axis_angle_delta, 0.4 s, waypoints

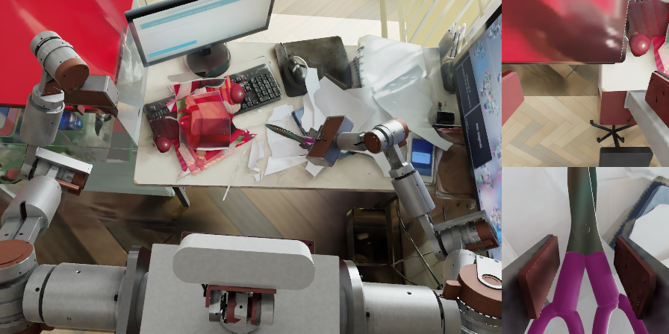R 521 -173 33, 32 48 -82, 90 -42 11, 37. L 476 425 246, 2 0 -100, 0 -100 0, 84. Camera -1 -4 1236, 33 1 -94, 6 -100 2

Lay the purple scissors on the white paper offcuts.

right position: 0.0 0.0 0.0; rotation: 0.11 -0.23 0.97 0.7; gripper: 4.7
left position: -0.2 0.1 -0.1; rotation: 0.15 0.99 -0.06 0.1
